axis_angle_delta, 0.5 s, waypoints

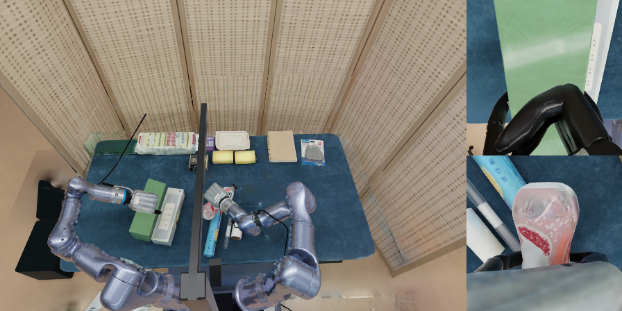R 399 11 109, 0 0 -100, 69 72 0, 51, tips -10 93 123, -21 136 144, -26 78 89, -36 77 70, -51 83 61. L 352 302 165, -6 18 -98, -17 -97 -17, 78, tips 26 77 130, 41 143 141, 37 73 85, 46 78 65, 62 74 56. Camera -146 -46 1272, 57 -1 -82, -2 -100 0

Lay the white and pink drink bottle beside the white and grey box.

right position: -5.2 10.3 -0.7; rotation: -0.01 0.01 1.00 27.0; gripper: 0.3; thumb: 0.0 0.0 0.0
left position: 0.0 0.0 0.0; gripper: 3.2; thumb: 0.0 0.0 0.0; index: 0.0 0.0 0.0
